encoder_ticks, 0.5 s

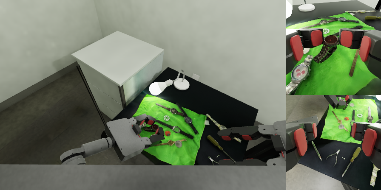R joints 63 42 54 111 -153 -50 33, 322 -323 193, 21 69 -69, 95 -32 -3, 106. L joints -77 -83 153 -112 16 38 -8, 493 -79 62, 49 -74 -47, -85 -53 -4, 6. Torso joints 474. Base. Camera 136 0 760, 64 1 -77, 1 -100 -1
2768,2530,2658,3310,313,1474,2425,106,1172,1098,3788,772,2229,2485,1958,6,474,0,0,2048

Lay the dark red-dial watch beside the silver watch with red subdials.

2768,2530,2658,3310,313,1474,2425,106,1183,1100,3774,807,2231,2427,1959,0,474,0,0,2048
